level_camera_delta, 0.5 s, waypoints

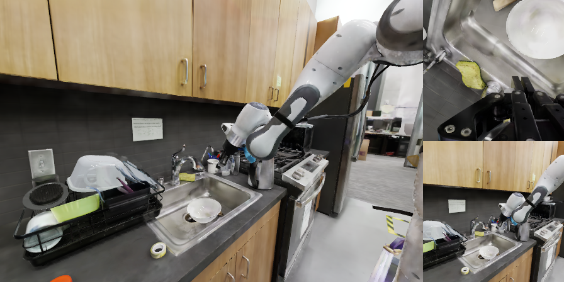R 42 244 731, -36 81 46, -25 39 -88, 6. Camera 558, 1 17 99, 100 -3 0

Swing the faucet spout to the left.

R422517518516475493495
